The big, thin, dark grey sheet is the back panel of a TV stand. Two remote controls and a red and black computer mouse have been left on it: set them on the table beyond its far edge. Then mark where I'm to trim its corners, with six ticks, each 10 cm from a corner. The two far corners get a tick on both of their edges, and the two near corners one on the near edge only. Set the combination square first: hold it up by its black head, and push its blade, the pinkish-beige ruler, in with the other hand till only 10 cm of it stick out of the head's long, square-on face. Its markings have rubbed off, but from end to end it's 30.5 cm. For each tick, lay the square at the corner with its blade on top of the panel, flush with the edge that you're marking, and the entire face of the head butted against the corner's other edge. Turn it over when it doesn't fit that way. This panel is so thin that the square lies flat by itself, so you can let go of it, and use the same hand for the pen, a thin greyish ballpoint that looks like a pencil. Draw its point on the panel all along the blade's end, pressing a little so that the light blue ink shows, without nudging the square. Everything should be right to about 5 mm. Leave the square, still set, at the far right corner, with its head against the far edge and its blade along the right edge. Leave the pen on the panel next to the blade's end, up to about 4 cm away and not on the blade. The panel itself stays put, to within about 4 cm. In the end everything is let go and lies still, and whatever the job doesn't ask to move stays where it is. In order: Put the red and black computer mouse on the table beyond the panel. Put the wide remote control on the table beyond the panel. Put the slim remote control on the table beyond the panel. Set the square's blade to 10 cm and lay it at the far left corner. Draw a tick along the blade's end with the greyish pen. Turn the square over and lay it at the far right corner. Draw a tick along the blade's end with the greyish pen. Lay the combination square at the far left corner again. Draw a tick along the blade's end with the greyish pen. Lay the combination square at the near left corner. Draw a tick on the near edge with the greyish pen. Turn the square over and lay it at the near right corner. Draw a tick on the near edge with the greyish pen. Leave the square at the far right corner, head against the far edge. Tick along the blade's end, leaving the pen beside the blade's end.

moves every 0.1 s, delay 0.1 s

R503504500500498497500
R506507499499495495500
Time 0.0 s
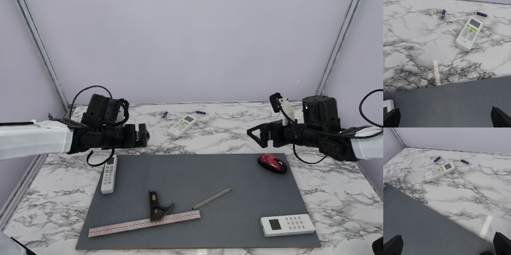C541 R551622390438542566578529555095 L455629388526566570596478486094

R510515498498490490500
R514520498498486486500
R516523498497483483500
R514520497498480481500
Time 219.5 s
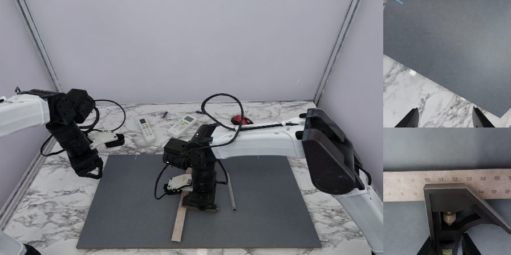C541 R506659347499600500518500598028 L432634359515598510554501416055

R504496503
R506497503
R506497503
R506497503
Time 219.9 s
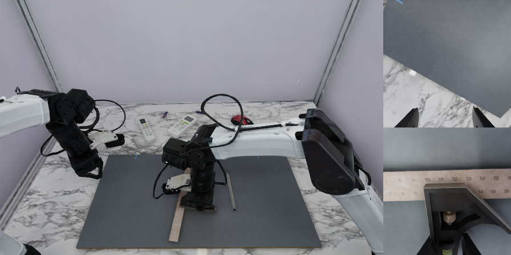C541 R506659346498600500519500598028 L432634359515598510554501416055

R506497503
R506497503
R506497503
R506497502
R505497500
R505497500
R505497500
R504497500
R504497500
R504498500
R504497500
R504498500
R504498500
R504498500
R504498500
R504498500500500498530
R504498500500500498530
R504486500500500498528
R503477500
R503471507499502500500
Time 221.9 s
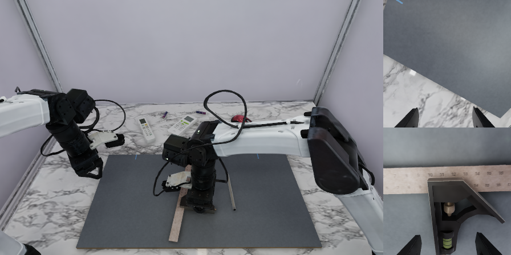C541 R505653347496600501519500598057 L432634359515598510554501416055

R504468514499505502500
R507477514498505502500
R504487524497509507511
R501496531495512511511
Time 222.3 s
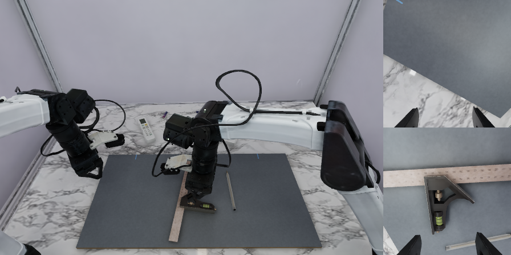C541 R505641352490599503523500597060 L432634359515598510554501416055

R498504524495510509507
R495506530496512512500
R492506532497513515500
R491507525497510513500
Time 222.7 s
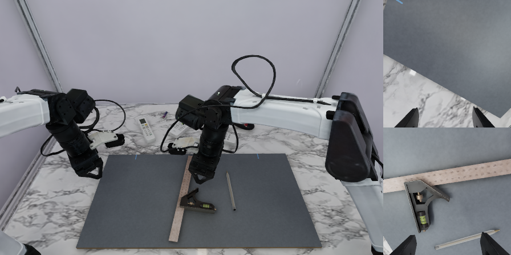C541 R506638361479598502534505594067 L432634359515598510554501416055

R494505532498511516500
R494503537498512517500
R495506530498510515500
R495504536499511517500 L510501499500502500500
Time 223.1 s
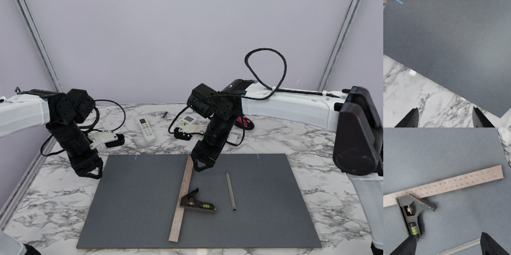C541 R507635371465594505543511589067 L432634359515598510554501416055

R497503538499511519500 L521502497500505501500
R496504532499509517500 L523502497500506501500
R498503534500509517500 L530504496500507502500
R499502533501508517500 L534505498500507503500
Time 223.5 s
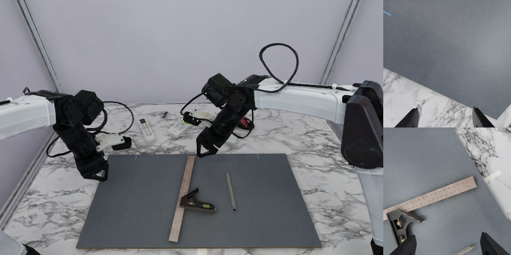C541 R509634380454589509550517585067 L437635357515599508548500412055

R500502532501508518500 L542505498500509503500
R498503527501506514500 L535502501501507502500
R501501529502506515500 L534502502502506502500
R503501529503506516500 L535502501502506502500
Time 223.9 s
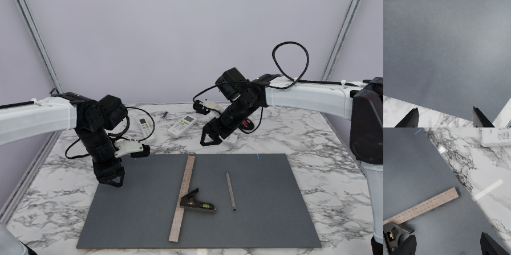C541 R512631390443581516554522581067 L449637354513599504536499407055

R508501531503506517500 L542503500502508503500
R506501527502505515500 L535502500502507502500
R506498529504505516500 L534502500502506502500
R507498528504505516500 L535502500502506503500
